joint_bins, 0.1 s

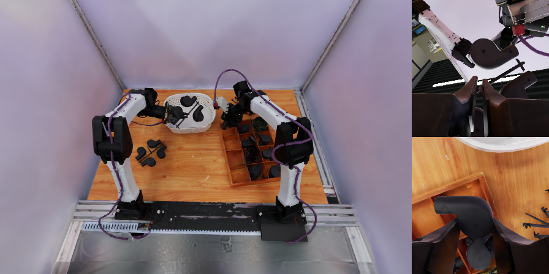R joints 21 119 99 -47 -24 -56, 428 -98 96, 18 50 -85, 98 -18 11, 40. L joints -4 116 93 -69 78 -63, 355 109 243, -7 -97 -21, 90 -16 40, 4. Camera -110 -2 853, 51 3 -86, 2 -100 -2

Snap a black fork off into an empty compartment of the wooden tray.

128 129 127 130 128 127 0 128 128 128 128 128 128 0
